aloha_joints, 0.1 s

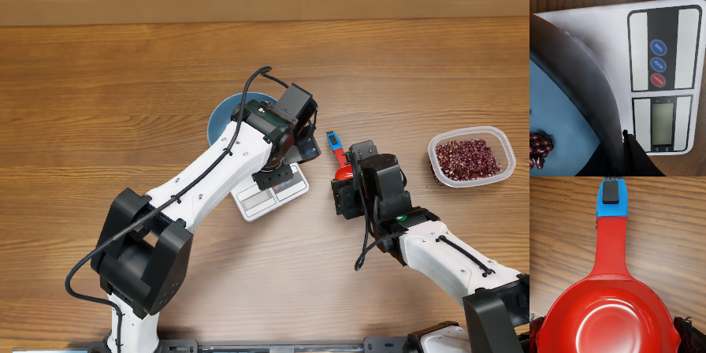R joints 18 85 31 2 1 2, 329 -150 57, 60 18 -78, 28 -96 0, 64. L joints -36 117 93 -60 -8 32, 348 24 98, 16 5 -99, -91 -37 -17, 4. Camera 40 11 904, 34 1 -94, -1 -100 -2
[-0.635, 2.042, 1.632, -1.055, -0.139, 0.557, 0.05, 0.312, 1.488, 0.539, 0.034, 0.009, 0.039, 0.72]

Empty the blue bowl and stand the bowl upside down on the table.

[-0.632, 2.015, 1.658, -1.066, -0.142, 0.561, 0.00, 0.313, 1.476, 0.541, 0.029, 0.012, 0.038, 0.27]
